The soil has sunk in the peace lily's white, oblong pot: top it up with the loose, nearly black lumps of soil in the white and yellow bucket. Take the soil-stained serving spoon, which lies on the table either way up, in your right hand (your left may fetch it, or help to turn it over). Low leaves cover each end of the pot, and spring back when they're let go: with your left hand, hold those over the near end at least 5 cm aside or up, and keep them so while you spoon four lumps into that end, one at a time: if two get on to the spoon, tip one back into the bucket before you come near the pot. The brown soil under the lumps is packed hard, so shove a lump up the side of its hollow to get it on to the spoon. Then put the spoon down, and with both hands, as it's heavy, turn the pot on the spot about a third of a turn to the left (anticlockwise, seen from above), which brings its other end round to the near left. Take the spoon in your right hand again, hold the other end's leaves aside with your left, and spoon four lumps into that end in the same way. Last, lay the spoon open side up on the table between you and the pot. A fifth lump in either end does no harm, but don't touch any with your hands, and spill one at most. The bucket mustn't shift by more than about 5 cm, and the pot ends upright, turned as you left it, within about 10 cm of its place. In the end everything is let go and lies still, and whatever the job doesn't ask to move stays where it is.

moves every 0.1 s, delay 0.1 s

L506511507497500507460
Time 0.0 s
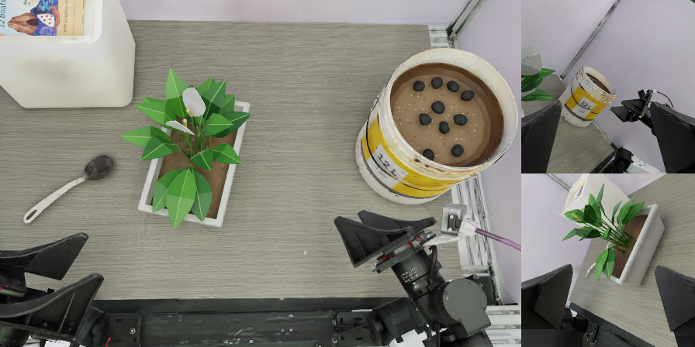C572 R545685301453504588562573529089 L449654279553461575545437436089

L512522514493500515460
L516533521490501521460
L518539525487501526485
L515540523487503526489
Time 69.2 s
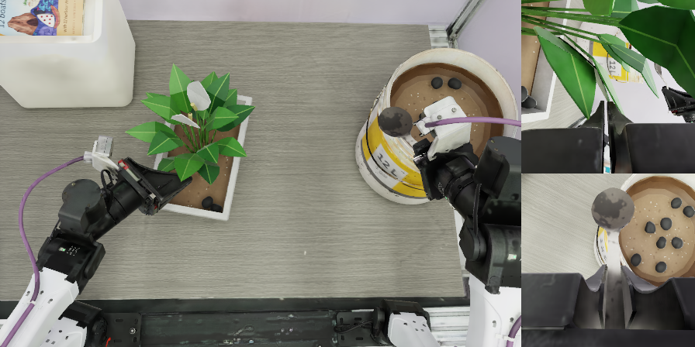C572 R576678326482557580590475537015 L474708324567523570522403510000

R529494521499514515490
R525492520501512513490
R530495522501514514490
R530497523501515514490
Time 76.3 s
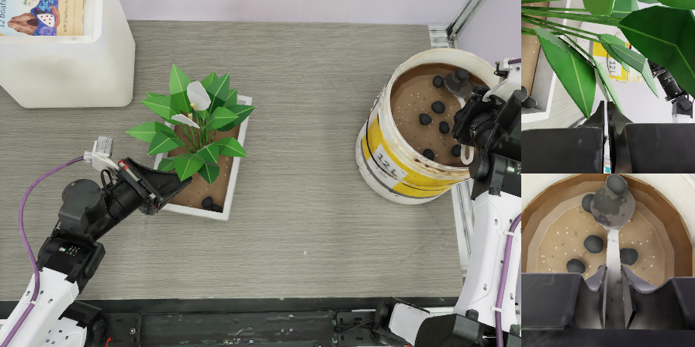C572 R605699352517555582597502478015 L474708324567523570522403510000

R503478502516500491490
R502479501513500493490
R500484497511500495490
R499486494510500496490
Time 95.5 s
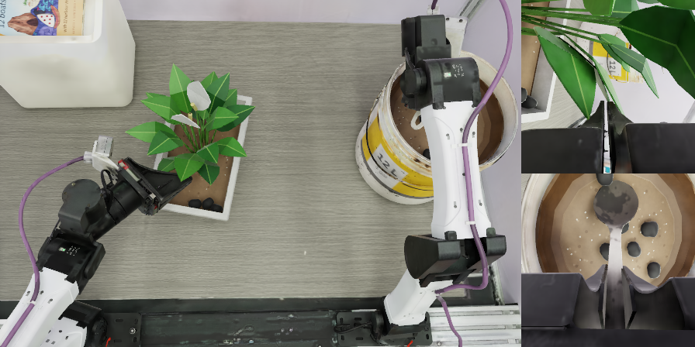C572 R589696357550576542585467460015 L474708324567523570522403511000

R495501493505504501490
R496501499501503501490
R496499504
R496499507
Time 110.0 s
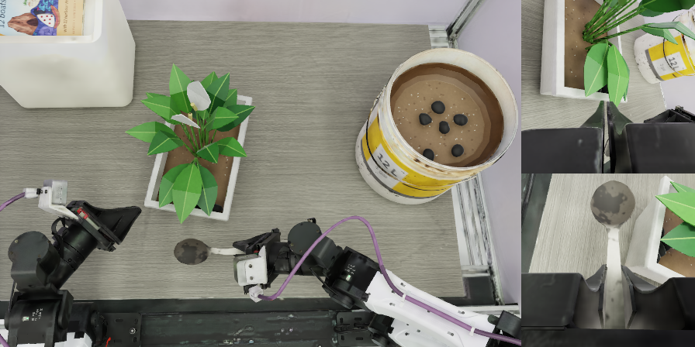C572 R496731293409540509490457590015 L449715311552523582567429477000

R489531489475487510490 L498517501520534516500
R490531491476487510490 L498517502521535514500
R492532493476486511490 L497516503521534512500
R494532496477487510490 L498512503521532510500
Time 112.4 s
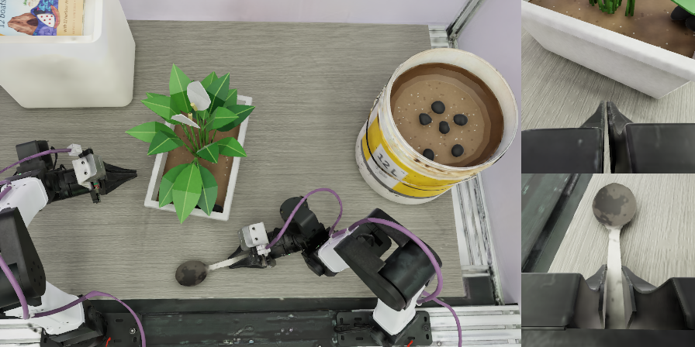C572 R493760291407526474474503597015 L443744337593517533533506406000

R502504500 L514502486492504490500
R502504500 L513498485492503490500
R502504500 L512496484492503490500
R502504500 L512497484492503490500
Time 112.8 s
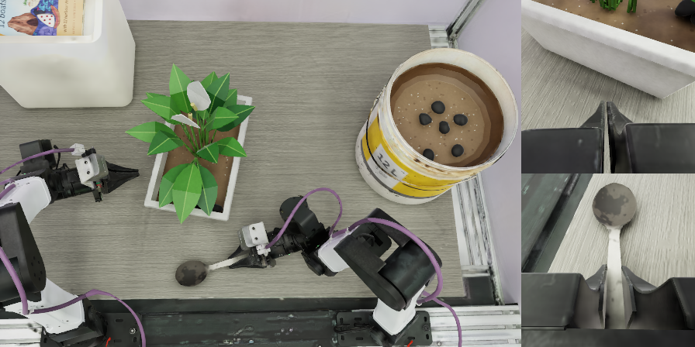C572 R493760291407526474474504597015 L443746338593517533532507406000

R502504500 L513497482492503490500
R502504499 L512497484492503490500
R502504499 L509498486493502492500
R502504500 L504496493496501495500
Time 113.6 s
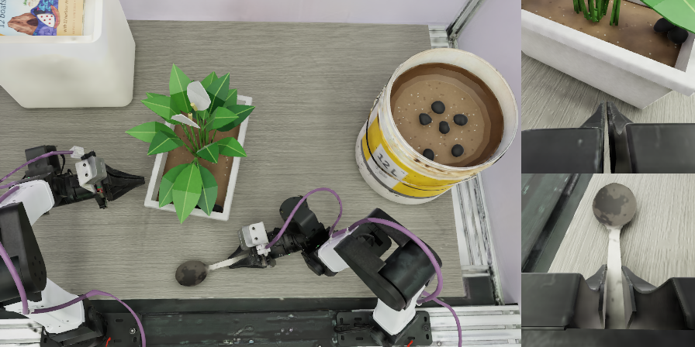C572 R493760291407526474474504597015 L447745333595510529530496405000

R502504499 L498500503
R502504499 L498500503
R502504499 L499500503
R502504499 L499500502
R502504499 L499500502
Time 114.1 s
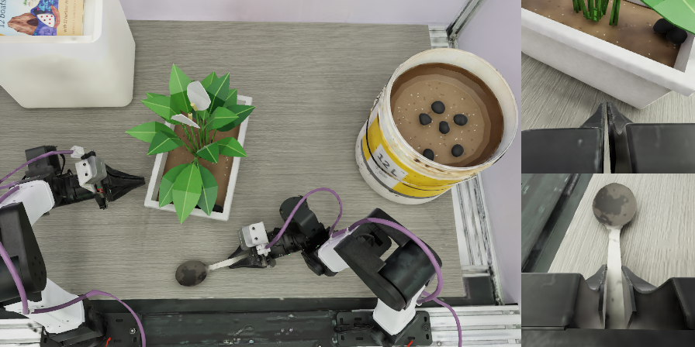C572 R493760291407526474474504597015 L447745333595510530530496405000

R502504499
R502504500
R502504499500501499524
R502504499500501499524
R502503499500501499523
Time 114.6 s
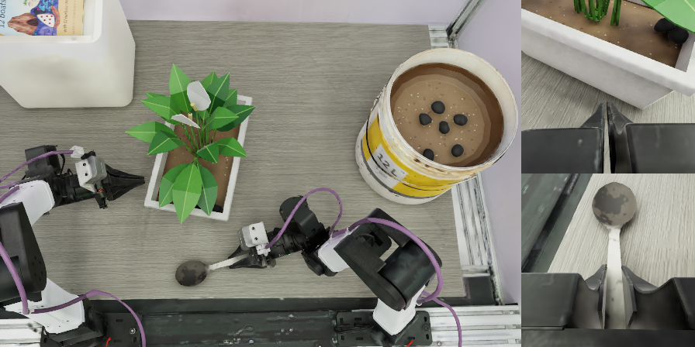C572 R493760291407526474474504597025 L447745333595510530530496405000

R502504500
R502504500
R502503499
R502503499
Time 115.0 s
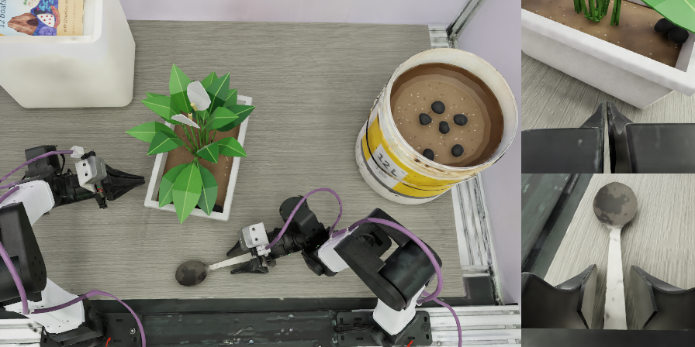C572 R493760291407526474474503596038 L447745333595510530530496405000

R509491501498507493500
R516477504498513487500
R516477503497512487500
R513467507500514491500 L500500500
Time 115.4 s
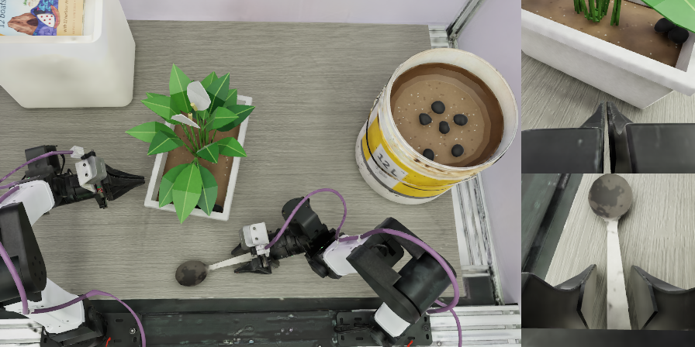C572 R497757292408535484485505599038 L447745333595510530530497405000

R509464512501515494500 L501500500
R506466513501514496500
R507458518504518500500
R507456523505521502500
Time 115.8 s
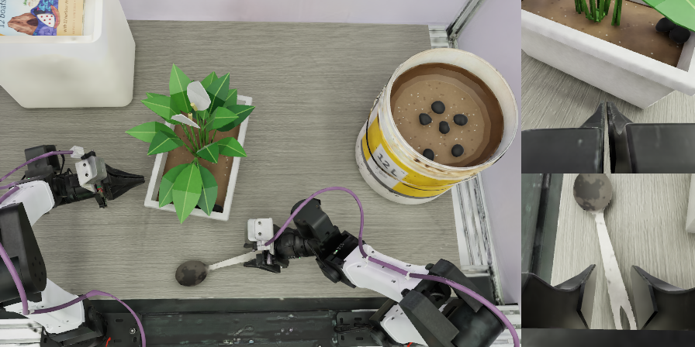C572 R502753295410544498500505600038 L446745334595510530530498405000

R510458528505523504540 L502501498
R512460530505524505540 L502501498
R514465536504523506537 L502500499
R516469540504522505510
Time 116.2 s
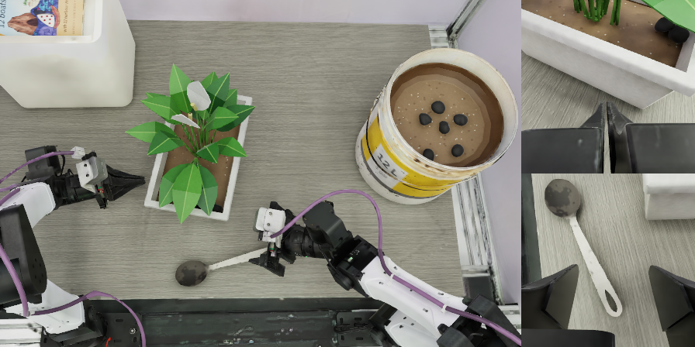C572 R507745301414547520523501597078 L447745333595511530530497405000

R510472532504515506506
R504470535505510507500
R499465541507506508500 L501501500
R498462549509505509500
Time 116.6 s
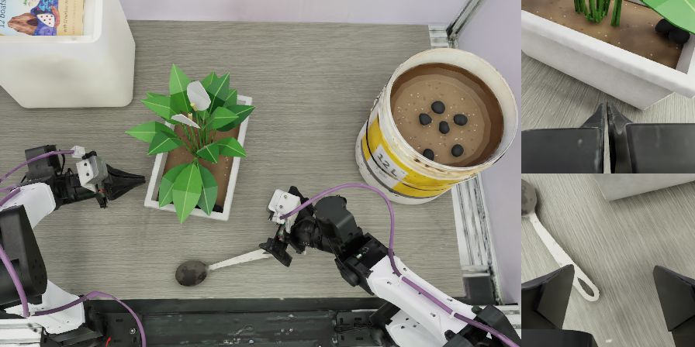C572 R515746310422551535542501591086 L447745334595511530530497405000

R495464554509502509500 L501500499
R492467552509498509500
R489466551510494509500 L501499500
R486465552512491510500
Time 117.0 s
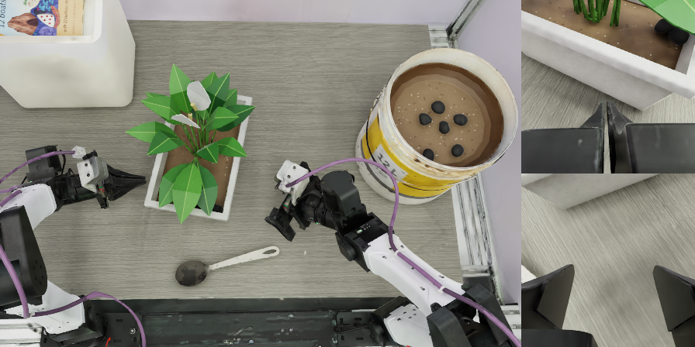C572 R519747324427553543552502585086 L447745333595510530530497405000

R484465552513488511500
R483467551513486511500
R481469552513483512500
R479468552514480513500
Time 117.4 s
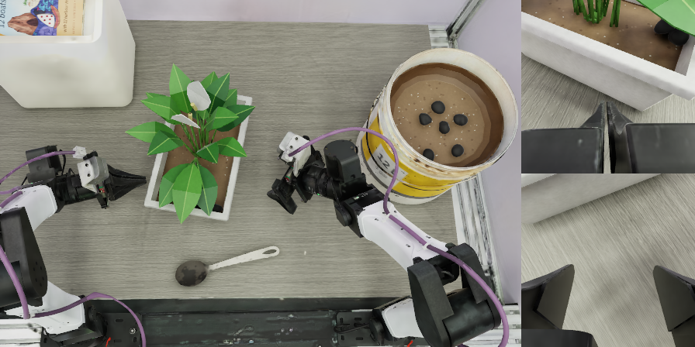C572 R520748340426553541550504586086 L447745334595510530530497405000

R477468549514479513500 L501501500
R476471546513476514500
R475474543512473516500
R476474535511474516500 L501499500
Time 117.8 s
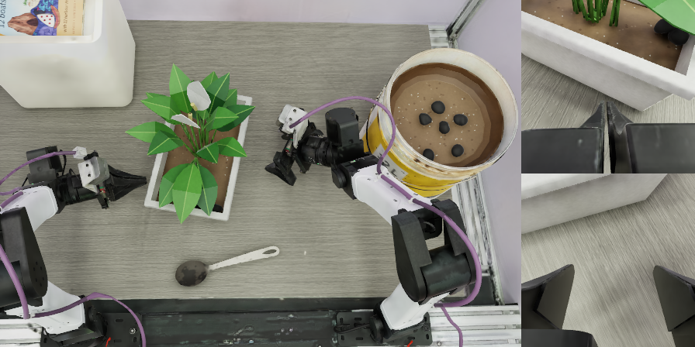C572 R518749354419548534541504591086 L448745333595511530530497405000

R476476534511473518500
R475474530510472519500
R477470524511475518500
R480468522511478519500
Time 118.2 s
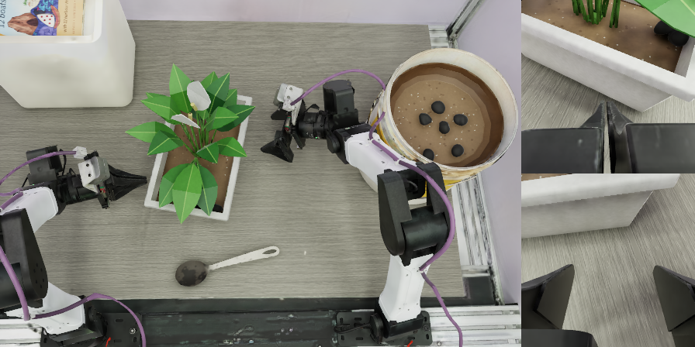C572 R512751369410538519523505597086 L448745333595510530530497405000

R483466516510481519500 L501501499
R483464519511482520500
R485465519511483518500
R488466512510486516500
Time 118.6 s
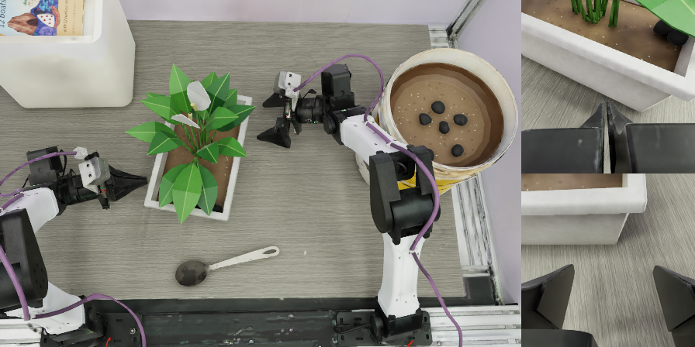C572 R510751374405528511513506599086 L448745333595511530530497405000

R490467510510488515500
R492469506509489515500
R493472508509490515500
R494473510509490514500
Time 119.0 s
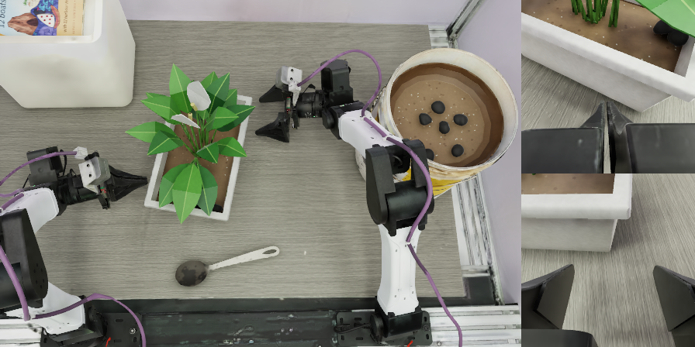C572 R509751376403523508510506599086 L448745333595511530530497405000

R494473510509491514500 L501500500
R494471510510491514500
R494469507510491513500
R495468505510491511500
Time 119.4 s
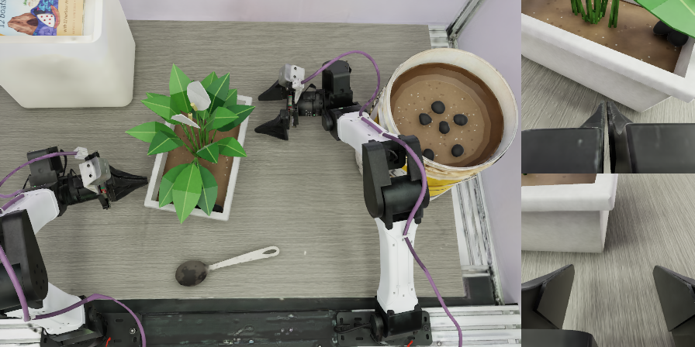C572 R508754379402517508509508599086 L448745333595510530530497405000

R496468502510491509500
R496468501511491507500
R496469501511491507500
R497470501511492506500
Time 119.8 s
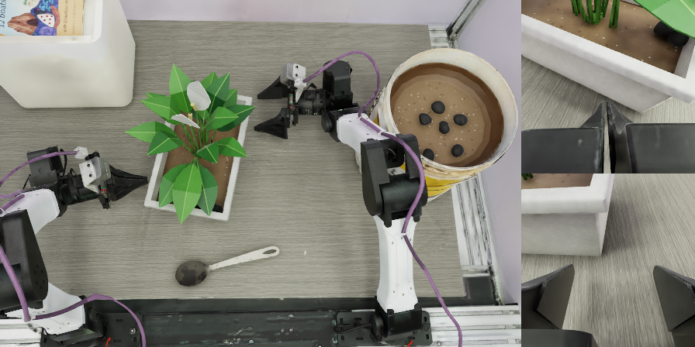C572 R508753380401514507508508599086 L448745333595510530530497405000

R497474500509492506500
R498481497506494504500
R499487497504495503500
R499493497502497502500
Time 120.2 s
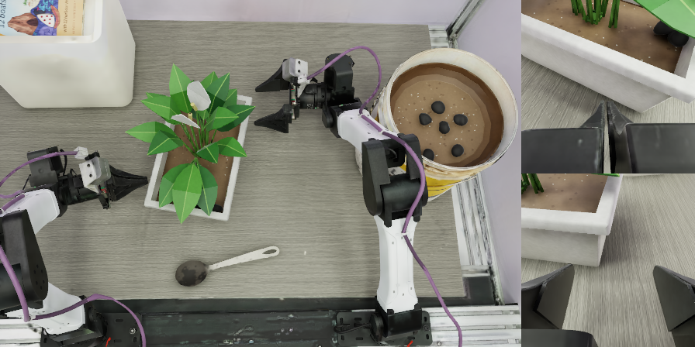C572 R507747380400509503503502600086 L448745333595511530530497405000

R500495498
R500497500
hold
hold
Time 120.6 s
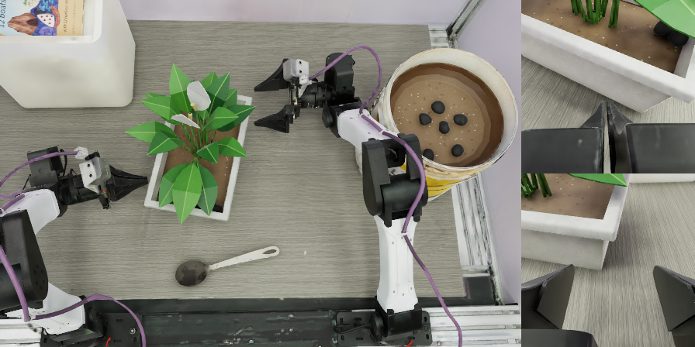C572 R507746380400507500500500600086 L448745333595511530530497405000

hold
R494500502 L506500499
R488500503 L512500498501501501500
R484499504 L516499498
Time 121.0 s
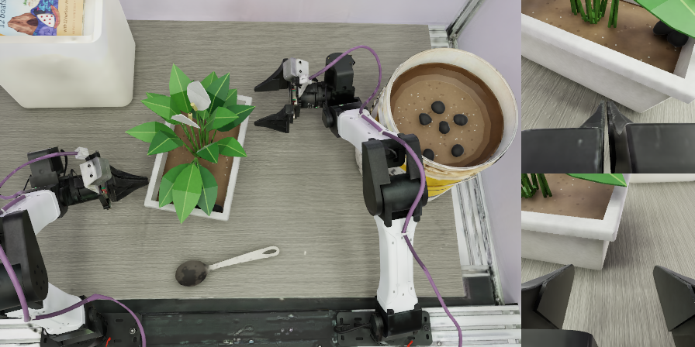C572 R507746380400507500500500600086 L449746332595511530530496405000

R482500506 L515496503
R479503506 L509495506503498501500
R478508505 L505495506502497501500
R479512506 L503495506503497501500
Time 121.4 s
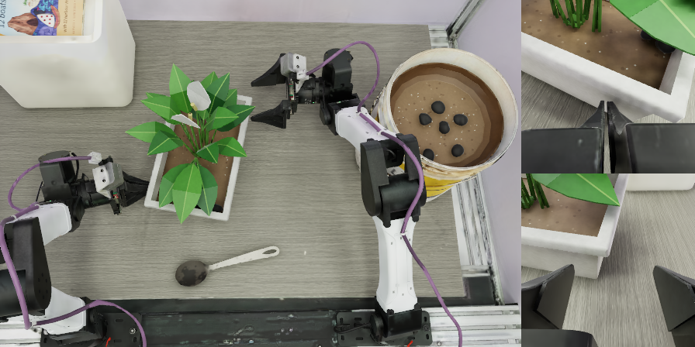C572 R504742381400506500500498600086 L454746330595511528528495404000

R481514506498502498500 L503495504503497501500
R484514507498503498500 L504496502503497501500
R486513507498502499500 L505496500503497500500
R485513507498502499500 L507496498502497500500
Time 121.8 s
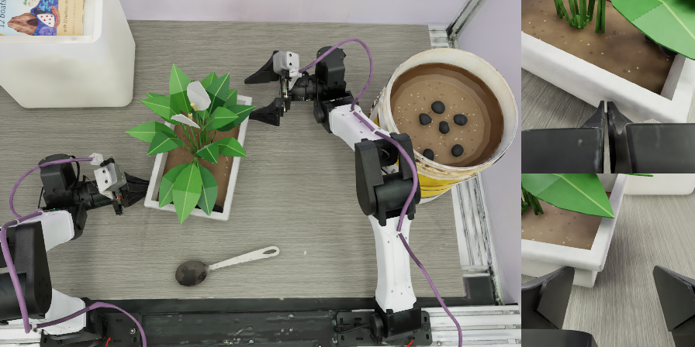C572 R501742383400506500499498600086 L455746331594512532532497405000

R483512509498502499500 L508496496502498500500
R482512510499503499500 L510495494501498500500
R480511511500503499500 L511495493501499500500
R478511510500503499500 L512496492501499500500
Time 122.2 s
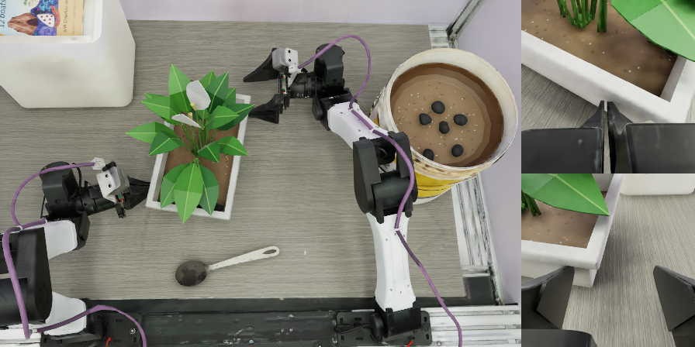C572 R500743385400505499499500600086 L455746330591514538538499408000

R476510510501503499500 L513496491501499499500
R474511509501503499500 L513496491500499499500
R473510508500503499500 L513496491500499499500
R472511507500503499500 L514495491500499499500
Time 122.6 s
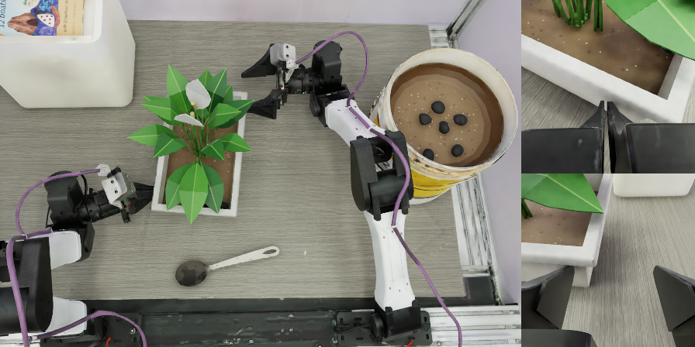C572 R499742387400505499499499600086 L457746328590515541542500409000

R471511506 L513495492
R470511505 L513495493501499499500
R469512504 L513495493501499499500
R468512503 L513496494502498500500
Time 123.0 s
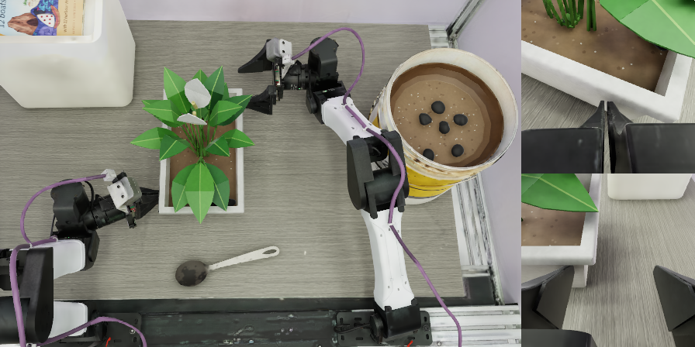C572 R497742390400504500500498600086 L460746326588516544545500411000

R468513502 L513495495502498500500
R467514501498502499500 L513495496502498500500
R467515499497501499500 L512495496502498500500
R467516498496501499500 L512495497502497500500
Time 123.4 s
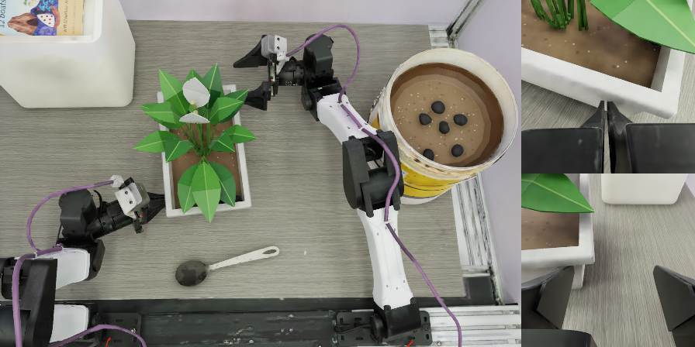C572 R494741393400504501501496600086 L463746324587517547547500412000

R466515497497501499500 L512494498502497499500
R465515496497501499500 L512494499502497499500
R464515495497500499500 L512493500502496499500
R464515495497500499500 L512493500503496500500
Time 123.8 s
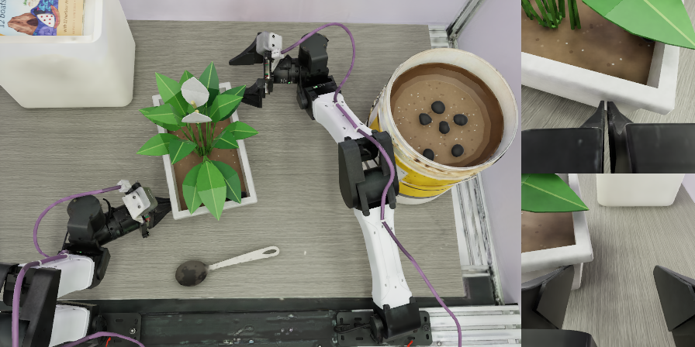C572 R491741395400503503502496600086 L466747321585519550550500414000

R463515494497500499500 L511492501503496500500
R464516492496500499500 L511492502503495500500
R464517491496499499500 L510492503503495499500
R463517490495499499500 L510493504503494499500
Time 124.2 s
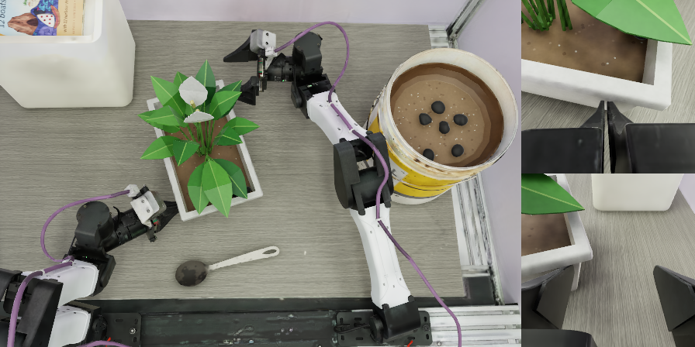C572 R488741396400503503503495600086 L469747320583520552553501415000

R462517490496498499500 L510493504503494499500
R462517489495499499500 L510491505504494499500
R462517488495499499500 L510490506504494499500
R463517487495499498500 L509489507505494499500
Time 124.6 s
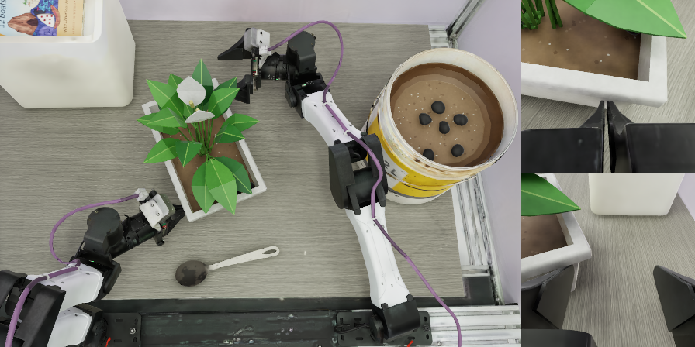C572 R484741397400502504504494600086 L472748318581522555556501417000

R462517486495498499500 L509488508505493499500
R462517485495498499500 L509488508504493499500
R462516484495498499500 L509488509504493499500
R462516483495498499500 L509488509504493498500
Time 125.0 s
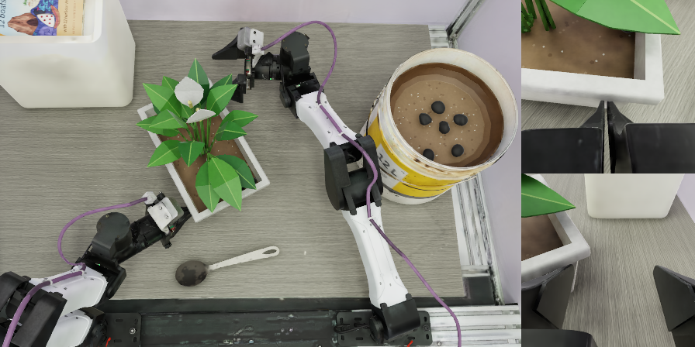C572 R481741398400502505505495600086 L475748318579523557558502419000

R462516483496497499500 L510488510504493498500
R465515483496497499500 L507488511504494498500
R466515483496497499500 L508487512505494498500
R467515484495497499500 L508486513505494498500
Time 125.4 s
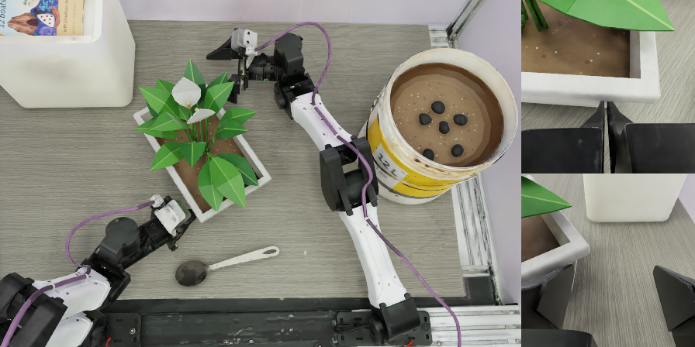C572 R478742398400501506506495600086 L477748317576524560561503421000

R468515484496497499500 L508486514505494498500
R468514484496497499500 L510485514505494497500
R468514484495497498500 L511485515504494497500
R469514484495497498500 L510484516505494497500
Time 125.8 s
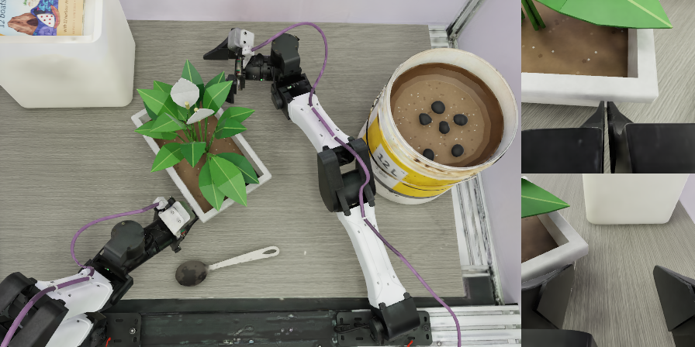C572 R476742398400501506505495600086 L478749316574526562563504423000

R470514484496497498500 L508482517505495496500
R473514484496497499500 L507481517506496496500
R474513484497497499500 L507481517506496496500
R475513484497497499500 L507481516506497496500
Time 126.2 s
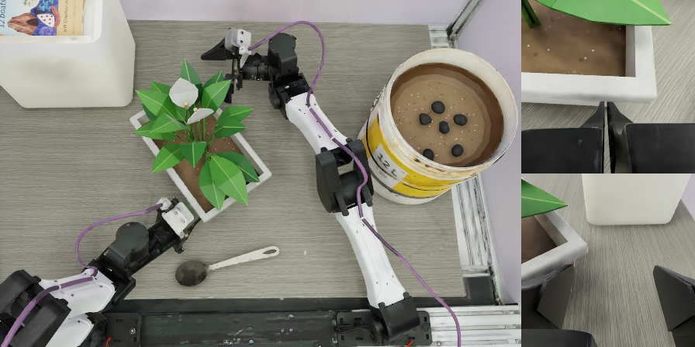C572 R475742398400501505505496600086 L479750316573527563564504424000

R475513484497497499500 L507481516506497496500
R477512484497497499500 L506481515506497496500
R481511485497497499500 L504481513506497496500
R488510488497496499500 L502483511506498496500
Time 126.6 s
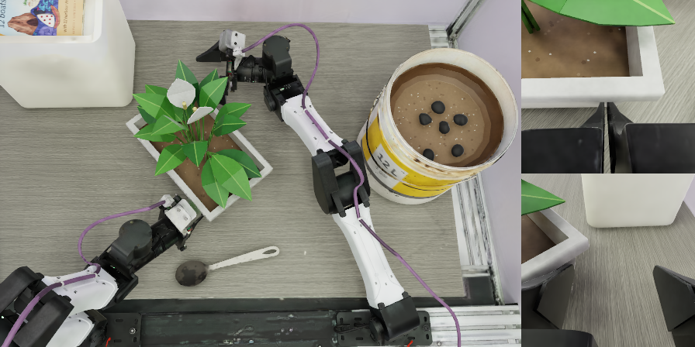C572 R471743397400501506506496600085 L480749318573526563565504424000

R494508491498497499500 L501486508505498497500
R500506495499497499500 L501488506505499497500
R502505496499497499500 L500489505504499497500
R502505496499497499500 L500490505504499498500
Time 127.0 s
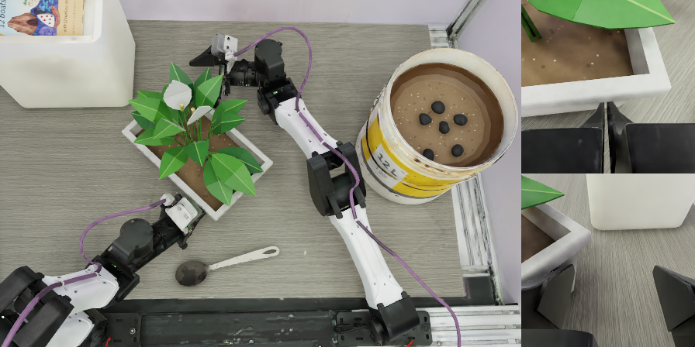C572 R468744395400502506505497600085 L481748319573525564565504424000

R502504496 L500490505504499498500
R503503497 L500492504503499498500
R503503497 L500493503503500499500
R502502498 L500495503
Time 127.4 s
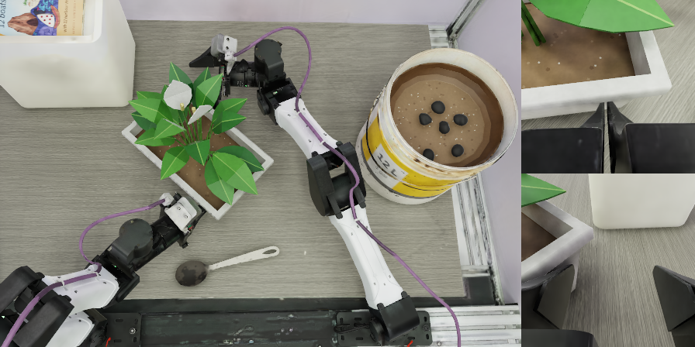C572 R468745394400502504504498600085 L481746319573523565566504425000

R502502498 L500497502
R502502499 L500498501
R502501499
R502501499
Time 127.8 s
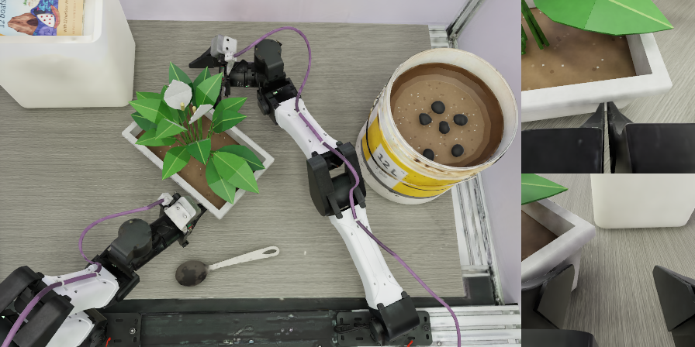C572 R468745394400502504504497600085 L481745320573522565566505425000

R502501499
R502501499
R502501500
R502501500
hold
